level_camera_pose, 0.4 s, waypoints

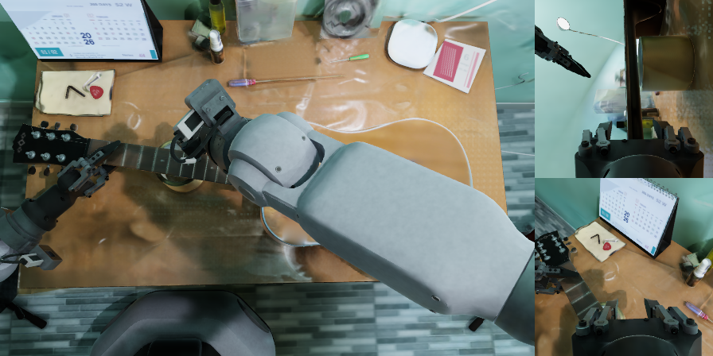R -106 681 217, -44 80 41, 69 0 73, 38. L -243 776 193, 74 0 67, 0 100 0, 59. Camera 869, 4 98 18, 100 -4 0
R473670304456580541569500573038 L439694298574500567500600500059

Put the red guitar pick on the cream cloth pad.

R474670304457580541569501572038 L434694291575500567500600500060
